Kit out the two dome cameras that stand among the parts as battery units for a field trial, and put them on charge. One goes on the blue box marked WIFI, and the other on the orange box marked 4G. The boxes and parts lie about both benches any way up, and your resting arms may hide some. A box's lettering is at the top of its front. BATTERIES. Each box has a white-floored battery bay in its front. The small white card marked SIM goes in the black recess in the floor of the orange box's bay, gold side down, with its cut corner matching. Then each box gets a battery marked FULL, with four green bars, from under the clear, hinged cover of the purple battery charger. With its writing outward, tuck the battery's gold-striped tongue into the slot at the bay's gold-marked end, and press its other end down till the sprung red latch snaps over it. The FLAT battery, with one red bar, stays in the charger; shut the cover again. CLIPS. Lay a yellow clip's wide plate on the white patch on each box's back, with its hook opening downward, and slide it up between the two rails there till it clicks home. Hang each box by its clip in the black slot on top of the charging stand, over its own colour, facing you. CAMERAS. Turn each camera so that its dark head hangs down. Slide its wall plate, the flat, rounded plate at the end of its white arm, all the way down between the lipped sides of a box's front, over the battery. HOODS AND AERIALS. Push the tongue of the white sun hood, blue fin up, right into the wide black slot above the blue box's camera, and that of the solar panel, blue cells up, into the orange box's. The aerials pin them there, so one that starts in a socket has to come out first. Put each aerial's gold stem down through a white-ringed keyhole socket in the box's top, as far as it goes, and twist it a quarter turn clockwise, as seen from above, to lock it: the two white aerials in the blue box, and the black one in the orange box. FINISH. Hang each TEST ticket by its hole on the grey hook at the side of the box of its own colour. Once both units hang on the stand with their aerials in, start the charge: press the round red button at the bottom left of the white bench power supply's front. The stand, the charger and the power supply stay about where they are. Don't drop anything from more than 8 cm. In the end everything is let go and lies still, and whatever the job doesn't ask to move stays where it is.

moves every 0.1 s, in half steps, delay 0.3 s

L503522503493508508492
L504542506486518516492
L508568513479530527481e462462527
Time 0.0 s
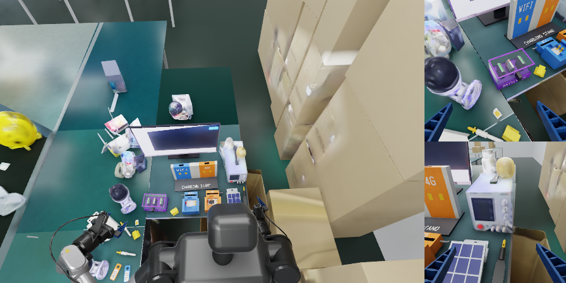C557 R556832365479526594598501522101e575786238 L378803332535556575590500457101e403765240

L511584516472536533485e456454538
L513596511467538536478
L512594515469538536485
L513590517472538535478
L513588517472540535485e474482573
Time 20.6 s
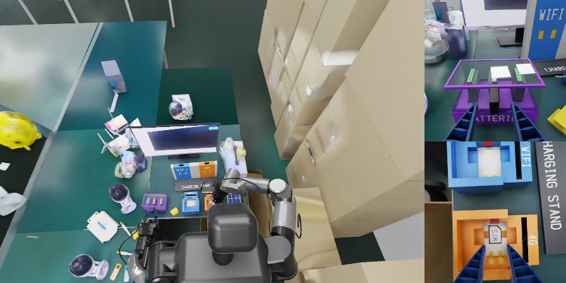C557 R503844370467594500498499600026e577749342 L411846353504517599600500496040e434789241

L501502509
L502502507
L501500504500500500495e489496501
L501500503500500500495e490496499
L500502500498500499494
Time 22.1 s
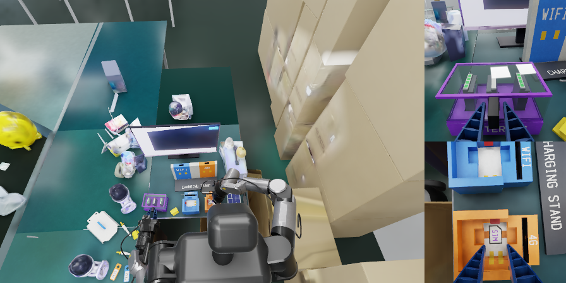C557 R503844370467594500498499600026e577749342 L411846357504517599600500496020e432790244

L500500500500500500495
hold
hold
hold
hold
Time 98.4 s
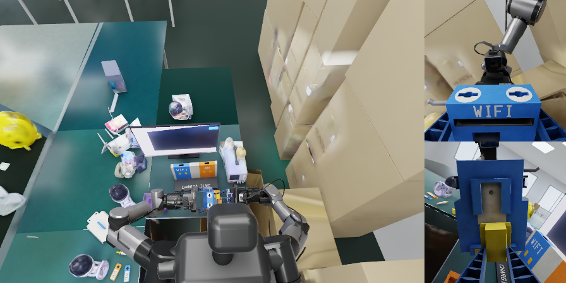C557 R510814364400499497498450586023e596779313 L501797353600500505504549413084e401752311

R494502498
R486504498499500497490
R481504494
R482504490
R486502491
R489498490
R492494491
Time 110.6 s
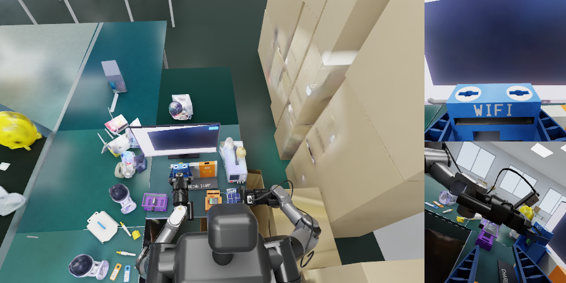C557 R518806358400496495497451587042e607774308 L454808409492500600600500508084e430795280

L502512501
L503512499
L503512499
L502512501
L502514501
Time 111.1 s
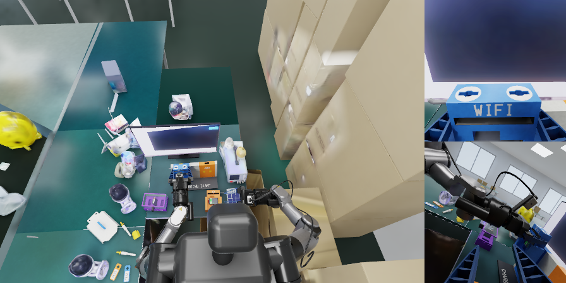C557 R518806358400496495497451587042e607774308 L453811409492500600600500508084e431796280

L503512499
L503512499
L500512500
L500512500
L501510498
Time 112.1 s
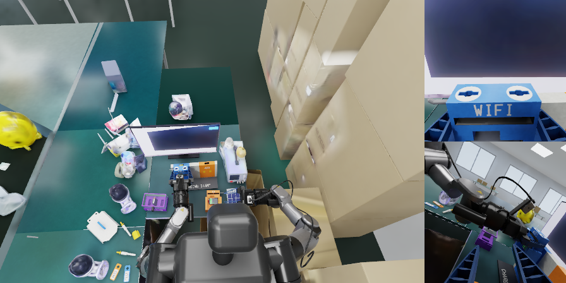C557 R518806358400496495497451587042e607774308 L453815409492500600600500508084e432796281

L500508500
L502508501
L501508498
L501508498
L501508498
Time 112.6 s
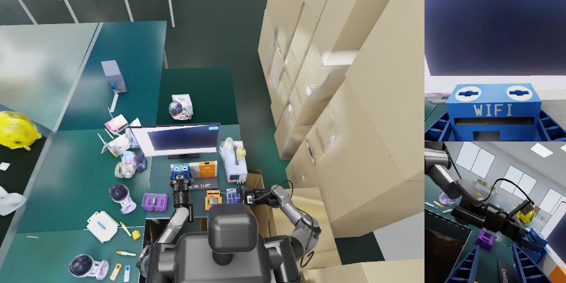C557 R518806358400496495497451587042e607774308 L453816409492499600600500508084e432796281

L501506498
L501506498
L500500500
hold
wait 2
L500500500500500500518
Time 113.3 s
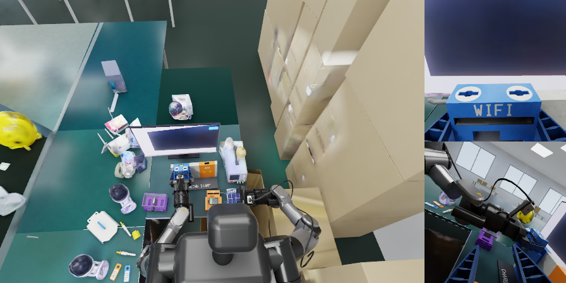C557 R518806358400496495497451587042e607774308 L454816409492500600600500508084e432796281

L500500500502500501518
L498500499502500501514
hold
hold
hold
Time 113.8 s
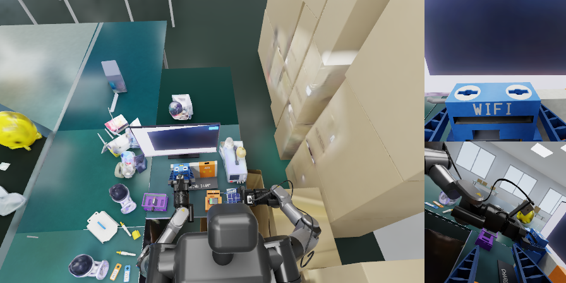C557 R518806358400496495497451587042e607774308 L454817409492500600600500508100e432796281

hold
hold
hold
hold
hold
L503500472
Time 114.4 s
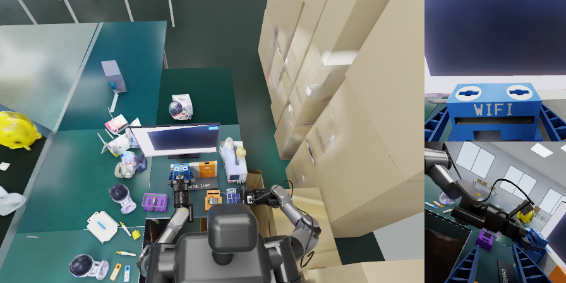C557 R518806358400496495497451587042e607774308 L453816409492499600600500508101e431795280

L506500443
L494498422496508507500
L481490418493516515500
L452476440488530530490
L435466466484540541490
L421458476487544546486e374390480
L430468471487546546491e415406470
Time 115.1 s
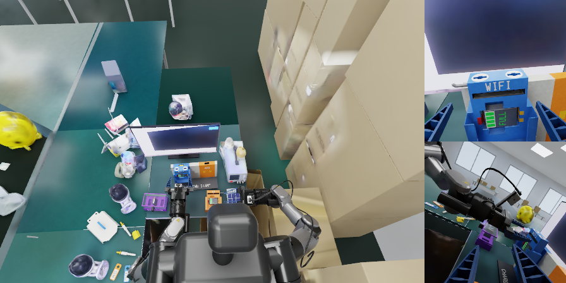C557 R518806358400496495497451587042e607774308 L452814394501502600600509498099e422791268

L435482474486540542487
L450490479491524528491
L447486474493528527495e510506476
L437494460488538536492
L425494459488542544492
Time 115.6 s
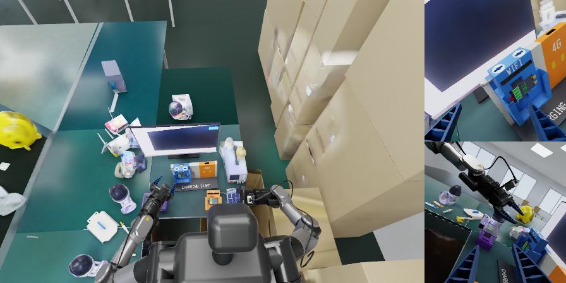C557 R518806358400496495497451587042e607774308 L437808387534522591581541459078e399771261

L432506452486544544487
L434510451485544546491
L435518447485544546488
L439526442486544544492
L441536436486544544488
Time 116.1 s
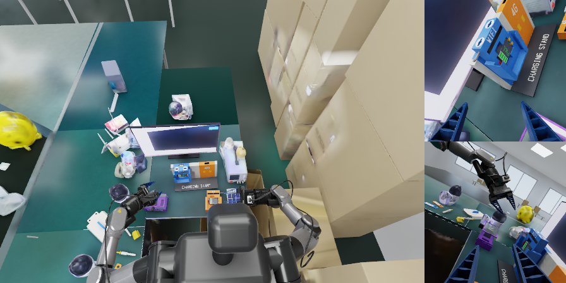C557 R518806358400496495497451587042e607774308 L422809375553548570542557430062e395764262

L445544431485546546492
L447554426483546545493
L448558422483546545500
L450568416484544543500
L454574411484544543500
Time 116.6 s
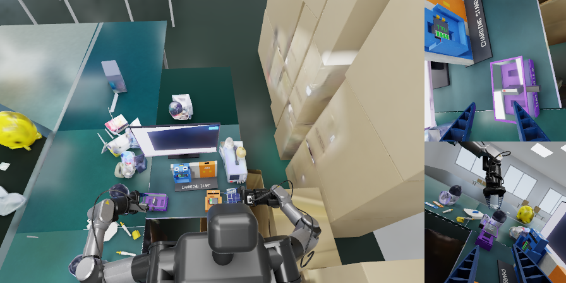C557 R518806358400496495497451587042e607774308 L407818359549577540484553417045e388751268

L457582406482544542500
L461584407484544541500
L463586408485542539500
L468588405484540537500
L479564430487528525500
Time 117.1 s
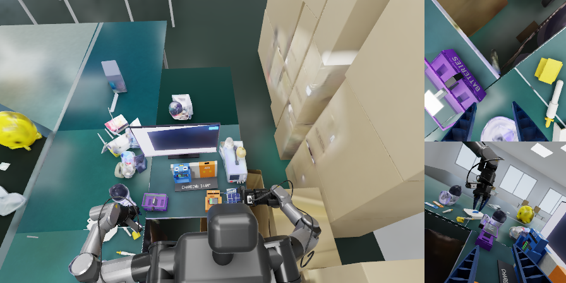C557 R518806358400496495497451587042e607774308 L393837338523596512435525428043e387745268

L492542453493516515500
L497520482497508508500e506514489
L505508491e504512493
hold
hold
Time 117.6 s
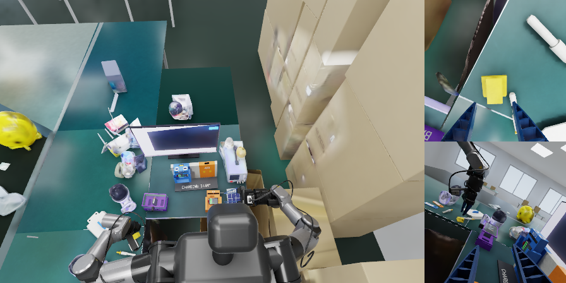C557 R518806358400496495497451587042e607774308 L386852321500600500416500446043e387746265

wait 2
L500518500501496498500
L502536501501490498500
L502536501500492500500
L503528503
L501522503
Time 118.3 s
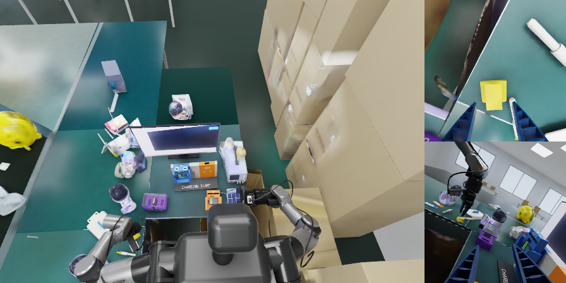C557 R518806358400496495497451587042e607774308 L386855321500600500417500445043e388749264

L502520501
L500514500
L499512502
L499508502
L502506501
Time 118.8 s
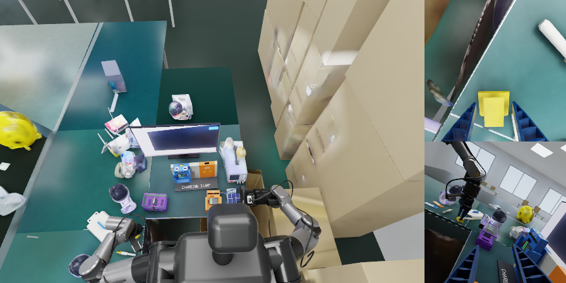C557 R518806358400496495497451587042e607774308 L387861321500600499418500443043e390755265

L502504501501502498465
L502502501501500498465
L500500500500498500479
L499500502502500501486
L499500502500500500486
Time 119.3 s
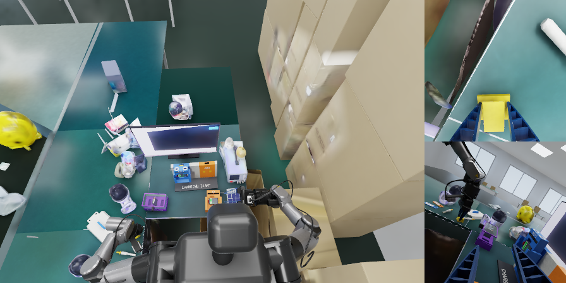C557 R518806358400496495497451587042e607774308 L387863321500600500418500443026e390756265

L500500500500500500486
hold
hold
hold
hold
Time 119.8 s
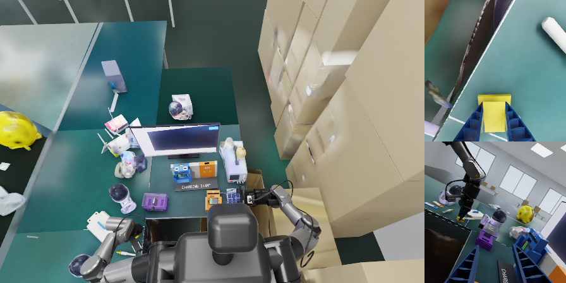C557 R518806358400496495497451587042e608773307 L387863321500600500418500443023e390755266

R518506504491512495500 L500472500
R533512509481524487500 L500442500
R558522509471536480500 L513418525500504500490
R573524509463546477500 L529412545500508500490
R580528505462548475500 L548420577502514501490
R579528503462548475500 L560430593502516501490
R578526505460548474500 L572436600503518499490
R578526505460548474500 L578438597503518499490
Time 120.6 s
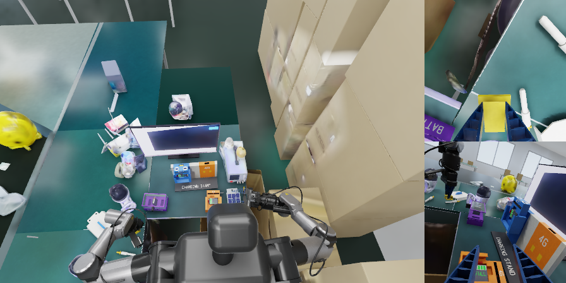C557 R531810363404513524519471594042e620764295 L391847327501600499416500446023e388747269

R578526507463548473500 L583442593503518499490e516502594
R577526504463548473500 L588444592502520501490e522496600
R574524505462546475500 L589448586500522500490
R574524505462546475500 L598452585501522498490
R575520510463546473500 L605460577502524501490
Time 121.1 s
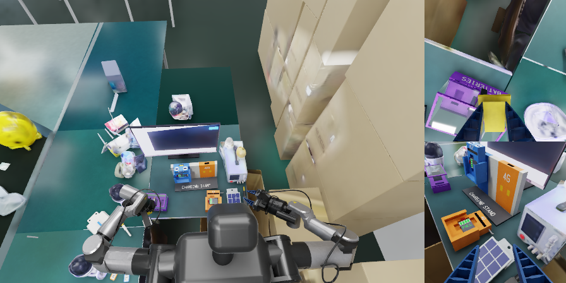C557 R552817366430548553557493582042e630743286 L409832349500600500409500459023e390749288

R572518513464546474500 L608464569502524501490
R549508516477532482500 L617474555500526500490
R525500513487518489500 L619482548500526500490
R511500506493508496500 L626496533500528500490
L628506521500526500490
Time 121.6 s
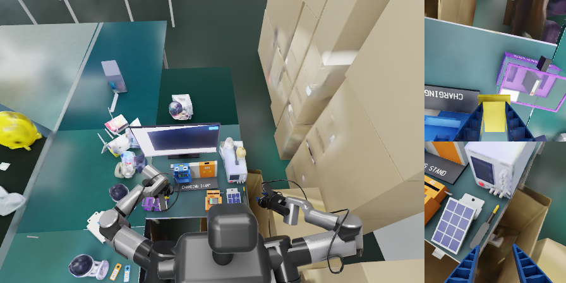C557 R572824368468579553586501551042e630726295 L435822368501600500402500478023e401748312

L627520504500526500490
L624526495502526501490
L620538481499524502490e575504541
L617544471499524502490e576500538
L609550464499522502490
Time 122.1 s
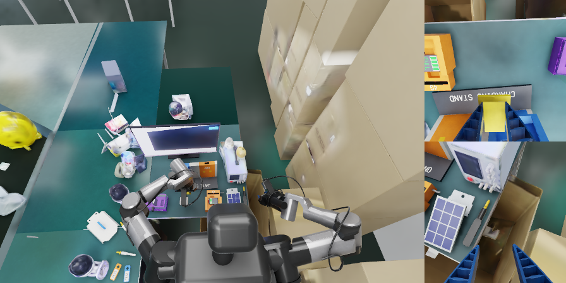C557 R574824369474582551589500546042e629726297 L467823374501600500400501501023e419749329

L607554457500522500490
L592568457500518500490
L577578458500514500490e569520508
L538568475499508502490e545508504
L506550494
